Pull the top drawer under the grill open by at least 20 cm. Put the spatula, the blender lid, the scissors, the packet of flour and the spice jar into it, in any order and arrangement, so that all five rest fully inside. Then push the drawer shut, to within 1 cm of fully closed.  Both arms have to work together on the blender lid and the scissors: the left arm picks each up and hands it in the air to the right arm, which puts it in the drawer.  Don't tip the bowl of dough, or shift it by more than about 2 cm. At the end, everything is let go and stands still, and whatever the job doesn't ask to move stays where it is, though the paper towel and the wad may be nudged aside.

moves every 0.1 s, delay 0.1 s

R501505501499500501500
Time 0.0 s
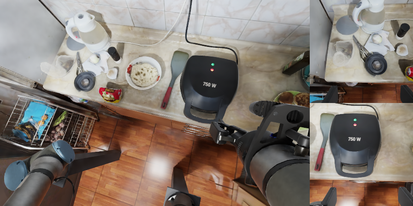C574 R542606259510589544598499478088 L346599308509586550598502479088

R503518505496501503500
R506539509491502507500
R511560512486503511500
R516578510484504516500
R522591506483506521500
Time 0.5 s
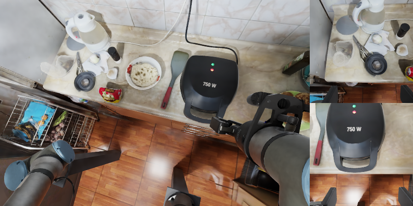C574 R545621263502595532597506475087 L346599308509586550598502479088

R526601498485508527500
R530607489487511532500
R530608479491515536500
R529603471495519537500
R527595464500522538500
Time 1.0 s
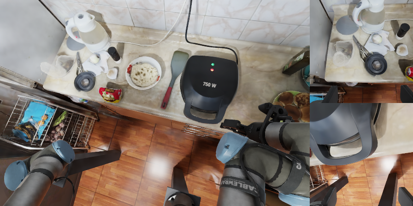C574 R557668259461590516579542456087 L346599308509586550598502479088

R524585459505525537500
R520574458509528534500
R517562458512530530500
R514550461513529526500
R512540465513527521500
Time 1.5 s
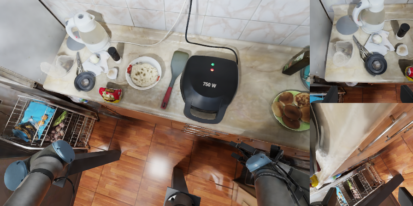C574 R567703241432556548522578441087 L346599308509586550598502479088

R510531471511524516500
R508521478508519511500
R505512486505512507500
R502505494502505503500
R500502498
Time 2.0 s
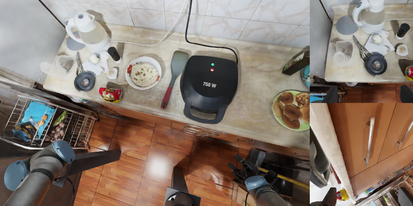C574 R571714230442533574488587451087 L346599308509586550598502479088

hold
hold
hold
R499502503500500500460 L501503501500500500460
R498504505500500500460 L502506501500500500460
R496506509500500500460 L504511502500500500460
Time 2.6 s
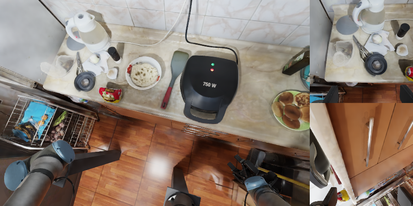C574 R571715230442533574488587452078 L346600308509586550598502479079

R495508511500500500460 L506513502500501500460
R494508513500500500470 L507515503501501500471
R494508513500500500479 L506515503501501501480
R494508513500500500494 L506515503501500501495
R495509513 L506515503
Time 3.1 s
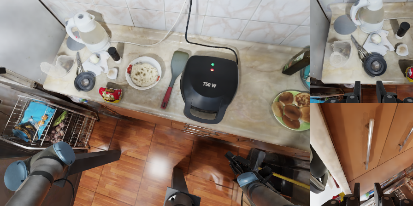C574 R569718235442534574488587452024 L348606310509586550598503478026

R495509513 L506515503
R494509513 L506515503
R494508513 L506515503
R494508512 L506515503
R495508512 L506515503501501500500
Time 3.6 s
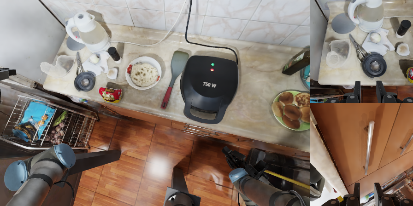C574 R566722241442534574488587452024 L351612311508586551598503478026

R494509512 L506515503
R494508513 L506516503
R494508513 L506515503
R495508513 L506516503
R495509513 L506515503500501501500
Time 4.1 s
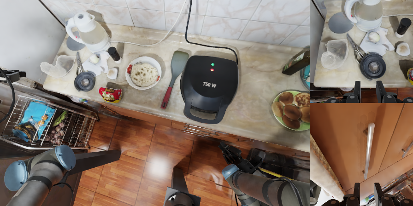C574 R564726247442534574488587452024 L353619312509585551597503478026

R495509513 L506515503
R495508513 L506515503
R495508513 L506516503
R495508513 L506516503
R494509513 L506516503501501500500
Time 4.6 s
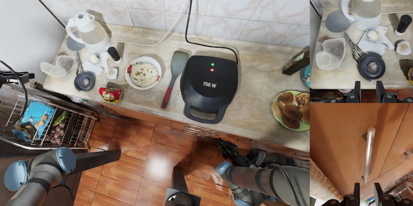C574 R562729252442534574488587452024 L356626313508585551597504477026

R495509513 L507515503
R494509513 L507515503
R495508513 L506515503
R496508513 L505516503
R498508513 L506516503
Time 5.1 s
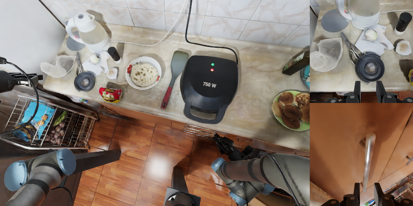C574 R559733258442533574488587452024 L359633315509585552597505476026

R498508514 L507515503501501501500
R498508514 L507515503
R499507512 L506515503
R500506510 L506516503
R500505507 L506516503
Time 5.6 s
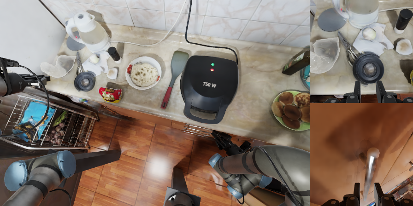C574 R559736264442533574488587452024 L361639316509584553597506475026

R500504505 L506516503
R501502502 L506515503
L506515502
R500501500500500501495 L506515502501501500500
R501500501500500500495 L506516502
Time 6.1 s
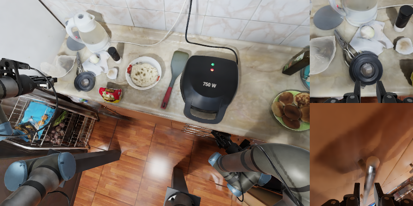C574 R559737266442533574488587452023 L364646318509584553597506475026

R500500500500500500491 L506516503
L507516503
R500499500500500500493 L506515503
L506515503500501501500
R500499501500500500495 L506515503
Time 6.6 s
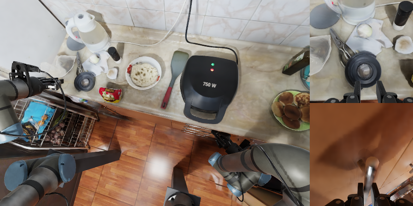C574 R559738266442533574488587451013 L366653319509584554597506475026

L507516502
R500500501500500500493 L507516502
R500500501500500500494 L506516502
R500500499500500500489 L506515503501501500500
R499500498501500500489 L506515503
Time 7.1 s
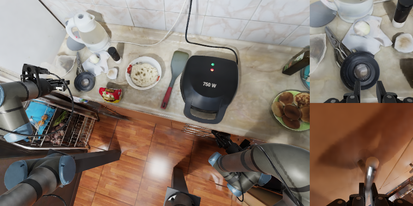C574 R559738266442534574487586451011 L369660320509584554596507474026

R498500492501500500489 L506515503
R496500487 L507516503
R495500483 L506516502
R496500485 L506515502
R496500485 L505513502
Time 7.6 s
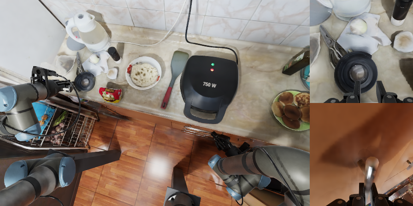C574 R558738261442533575487587452011 L372667322509583554596507473026

R496500485 L505512502
R495500484 L505511502
R495500483 L504511501
R495500483 L504510501
R496500485 L504510501
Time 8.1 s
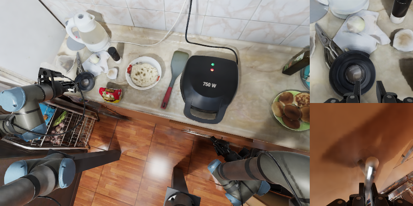C574 R556738254442533575487587452011 L374672323509583554596507473026

R496500485 L504509502
R496500485 L504508501
R495500483 L503507501
R496500484 L503507501
R496500484 L503507501
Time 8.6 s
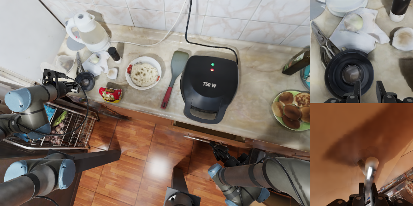C574 R554738247442533575487587452011 L375675323509583554596507473026

R496500485 L503507501
R496500484 L503506500
R496499484 L502506501
R496499483 L503506500
R496499485 L502507501
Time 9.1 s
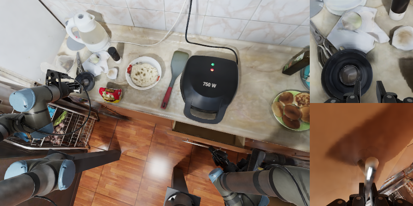C574 R552738240442533574487587452011 L376678324509583554596507473026

R496499485 L502506500
R496499485 L502505501
R496499484 L502504500
R496499484 L502504500
R496499484 L502504501
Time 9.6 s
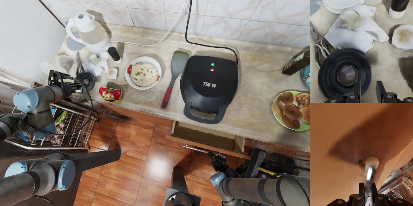C574 R550738233442533574487587452011 L377680324509583554596507473026

R496499484 L502504501
R496499485 L502504501
R496499486 L502503500
R496499485 L502504500
R496499485 L502504500
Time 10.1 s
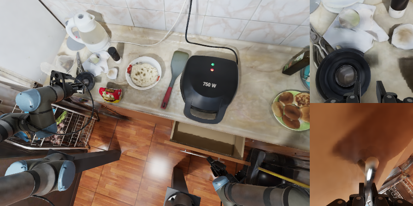C574 R549738226442533574487587452011 L378682324509583554596507473026

R496499484 L502504501
R496499485 L502504501
R496499485 L501504501
R496499485 L501504501
R496499484 L502504500
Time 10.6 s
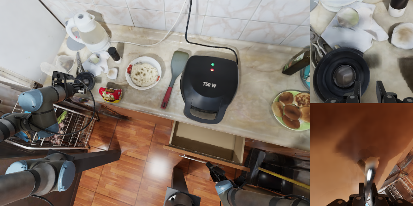C574 R547738219442533574487587452011 L378683325509583554596507473026

R496499484 L502504500
R496499484 L502504500
R496499484 L502504500
R496499484 L502504500
R496499486 L502503500
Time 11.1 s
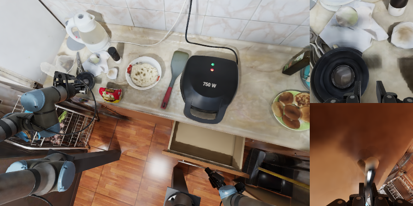C574 R545738211442533574487587452011 L379685325509583554596507473026

R497499487 L501503500
R497499487 L501503500
R497499487 L501503501
R497499489 L502503500
R498499491 L502503500
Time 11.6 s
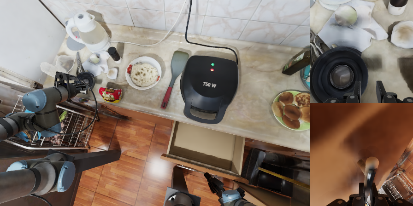C574 R543738205442533574487587452011 L379686325509583554596507473026

R498499493 L501502500
R498499493
R499499493
R498499493 L501501500
R499499494
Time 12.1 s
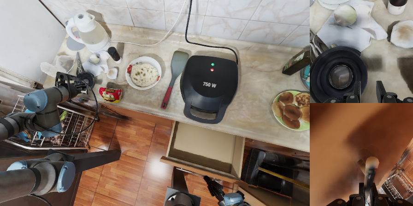C574 R542738201442533574487587452011 L379687325509583554596507473026

R499499495
R499499495
R499499496
R499499496 L500500501
R499499497
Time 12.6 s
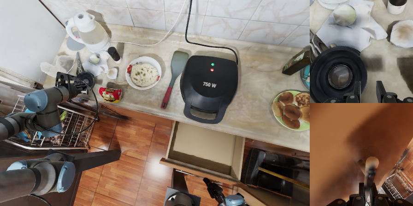C574 R542738199442533574487587452011 L380687325509583554596507473026

R499499497
R500499497 L500500500
R500499497
R500499498
R500499498
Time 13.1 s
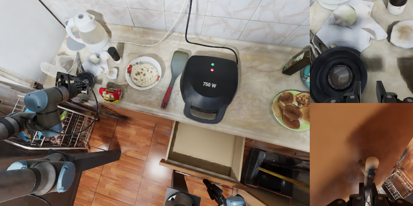C574 R541738198442533574487587452011 L380687325509583554596507473026

R500499498
R500499497
R500499498
R500499497
R500499498
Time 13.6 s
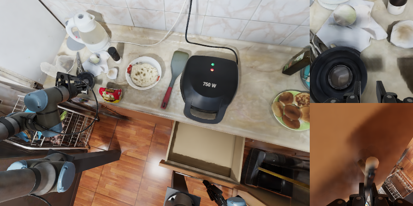C574 R541738196442533574487587452011 L380687325509583554596507473026

R500499497
hold
hold
hold
hold
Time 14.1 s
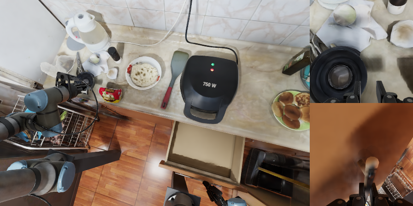C574 R541738195442533574487587452011 L380687325509583554596507473026

hold
R501499500500500500516 L500503502501499501500
R501499500500500500516 L501505505501497501500
R501499500500500500516 L502508508501494501500
R500500500500500500507 L502509510500493500500
R499498497 L502511511500492500500
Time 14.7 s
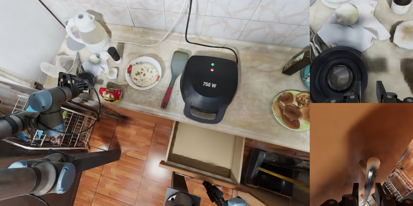C574 R541737195442533574487587452027 L380689327506583555597508478026

R498496494 L502511512500492500500
R497494490 L502510511501493501500
R496493488 L502509511501494501500
R497489491 L501507508501496500500
R498487495 L501506507
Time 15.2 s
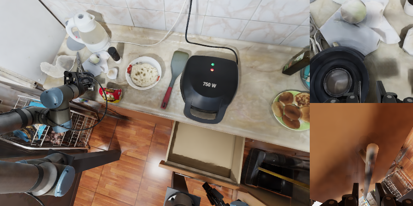C574 R540735192442533574487587452027 L381694331499583556599509489026

R499485499 L500505505
R499484499 L500506506
R499483499 L500505506
R499484499 L500505505
R499485500 L499504505
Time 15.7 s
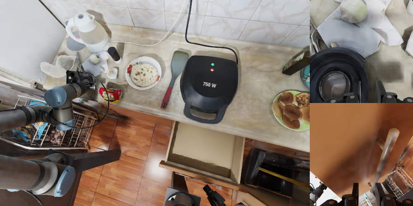C574 R540728191442533574487587452027 L381697333499583556599509490026

R499485500 L499505505
R499484500 L499504505
R500484500 L500503504
R500484500 L500500503500500500474
R499484500 L500500503500500500474
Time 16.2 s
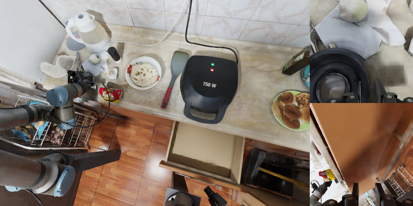C574 R540721191442533574487587452027 L381699335499583556599509490026

R499484500 L500499502500500500475
R499484500 L500499502500500500491
R500484500 L500496501500500500495
R499484500 L500493501500500500495
R499484500 L500488501501500500495
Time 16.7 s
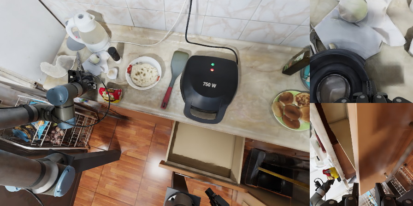C574 R540714191442533574487587452027 L381699335499583555599509490005

R499485501 L500485501
R499489506496501501500 L500484500
R498492510493502501500 L501484500
R498495514490502502500 L503487498500502500495
R498495514490502502500 L505489496500503500495
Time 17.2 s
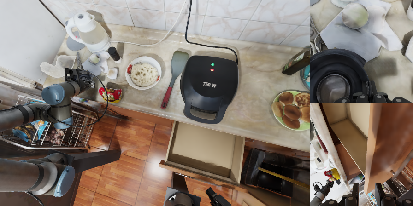C574 R540708194443537573486584447027 L381693335499583556599509489005

R498496515490502502500 L506491494500504500495
R497496515490503502500 L506491494500504500495
R498496515490503502500 L506491494500504500495
R498496515490502502500 L506491493500504500495
R498496515490502502500 L506491493500503500495
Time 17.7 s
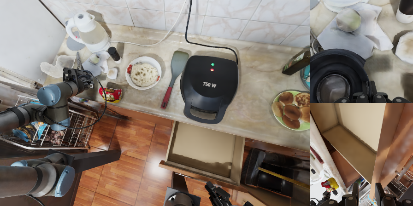C574 R539706200444547569481574435027 L383689332502583556598509484005

R497496515490502502500 L506491493500503500495
R497496515490503502500 L506491494500503500495
R498496515490502502500 L506491493499504500495
R498497515490502502500 L506491493499504500495
R498497514490502502500 L506491493500504500495
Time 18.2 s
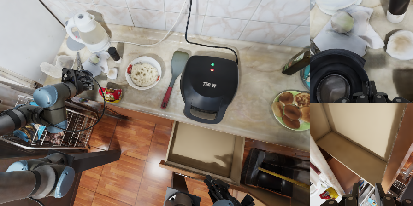C574 R538704207445556563477562425027 L386685329505584555597509478005

R497497514490503502500 L506491494501503500495
R497496514490503502500 L506491493500503500495
R497496515490502502500 L506491493500504500495
R498496514490502502500 L506491494500504500495
R498496514489502502500 L506491494500504500495
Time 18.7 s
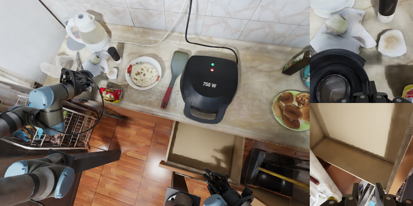C574 R537703214446563555472549417027 L388681326508584554596509473005

R498496514489502502500 L506491493499503500495
R498496515490502502500 L506490494500504500495
R498497515490502502500 L506490495500504500495
R498496515490503502500 L506491494500504500495
R498496515490503502500 L506492493500503500495
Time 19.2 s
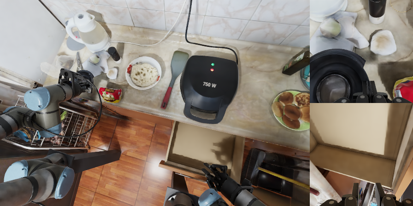C574 R536701221445570546467533411027 L391678323511584553594509467005

R498496515490503502500 L506490494500503500495
R499496515490502502500 L506491494500503500495
R498496514490502501500 L506490494500504500495
R497495513492502501500 L506491494500504500495
R493494511494501501500 L506490494500504500495
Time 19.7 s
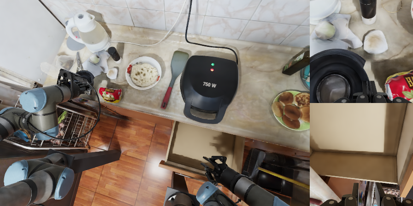C574 R535699227445575537463518409027 L393674320513584552592509462005

R491492510497500501500 L506490494500503500495
R490491508498500500500 L506490494501503500495
R490491508498501500500 L506490494500504500495
R490491507 L506491494500504500495
R490491508498500501500 L506491494500504500495
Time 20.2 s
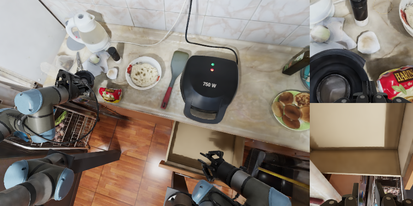C574 R531695232445576534462513409027 L396670318516584551590509457005

R490491508498500500500 L506490494500503500495
R490491508 L506490494500504500495
R490491508498501500500 L506490494500504499495
R490492507 L506491494500504499495
R489492508497500501500 L506490494500503500495
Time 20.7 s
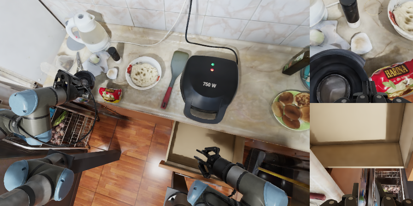C574 R526691235445577532461511409027 L399667315519585550587508452005

R490491508 L505490495500503500495
R490491508498500500500 L506490495501503500495
R490491508498501500500 L506490494500504500495
R490491509 L506490494500503500495
R490490509498501500500 L506490494500504500495
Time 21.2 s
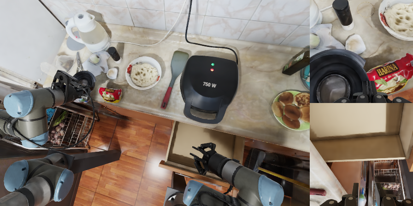C574 R521686239445578530461508408027 L401663312522585548585508447005

R490491508 L506491494500503500495
R490491508498500500500 L506490494500504500495
R490491508498500501500 L506489494500504500495
R490491509 L507489493500504500495
R490491508498501500500 L507488492500504500495
